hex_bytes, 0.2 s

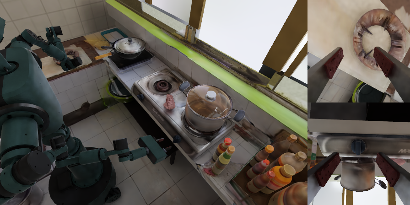R 62 874 466, 72 47 51, -59 2 81, 56. L -851 823 1294, -28 91 31, 33 -21 92, 48. Camera 963, 0 75 67, 100 1 0

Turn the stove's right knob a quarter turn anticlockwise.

80481C8097E57F3815594800800800800800800716
